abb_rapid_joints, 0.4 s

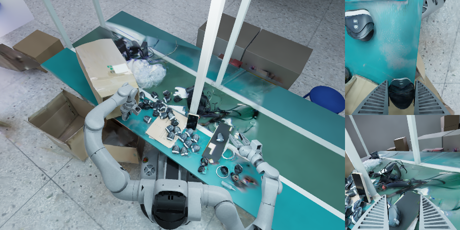R joints -128 -29 57 -131 55 -48 34, 435 -402 157, 86 35 -38, 28 -93 -24, 67. L joints -22 44 124 -76 -4 -1 -76, 583 359 67, 3 22 -97, -87 49 9, 56. Camera -160 -4 1347, 52 2 -85, 6 -100 2
T_ROB_R: MoveAbsJ [-127.6,-29.2,57.3,-131.2,54.7,-47.7,34.2], vmax, fine, tool0;
T_ROB_R: g_MoveTo 67.2;
T_ROB_L: MoveAbsJ [-21.8,44.4,124.1,-76.4,-4.3,-0.9,-75.9], vmax, fine, tool0;
T_ROB_L: g_MoveTo 55.6;

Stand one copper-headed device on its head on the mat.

T_ROB_R: g_MoveTo 69.1;
T_ROB_L: MoveAbsJ [-23.1,43.5,126.6,-76.1,-6.0,-1.3,-74.5], vmax, fine, tool0;
T_ROB_L: g_MoveTo 52.3;
